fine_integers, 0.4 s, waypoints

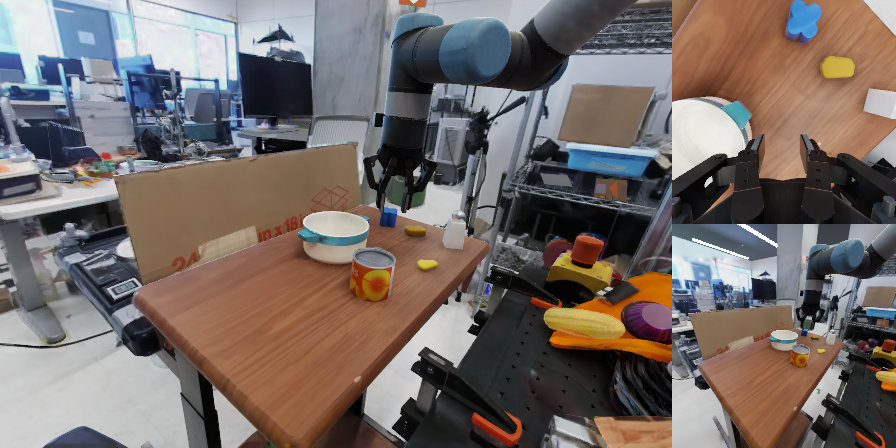R 564 -105 93, 0 0 -100, -72 -69 0, 36. Camera 256 416 282, 60 -70 -38, -74 -67 7
56410,-10451,9350,-28847,12350,-42,3576

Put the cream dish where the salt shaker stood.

58308,-6018,8132,-28836,12361,-64,3580
